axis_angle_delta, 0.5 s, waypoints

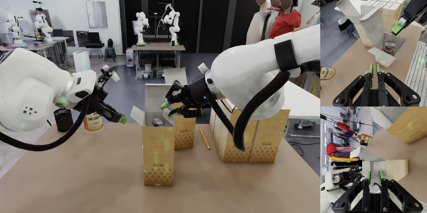R 429 -13 286, 33 72 -61, 2 -65 -76, 28. L 422 140 252, 47 -58 -67, -78 -63 0, 10. Camera -159 -14 580, 90 4 -43, 5 -100 0

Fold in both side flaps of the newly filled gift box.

right position: 0.1 0.1 -2.6; rotation: 0.69 -0.52 0.50 0.1; gripper: 0.0
left position: 0.3 -5.1 3.2; rotation: 0.01 0.01 -1.00 2.5; gripper: 0.0
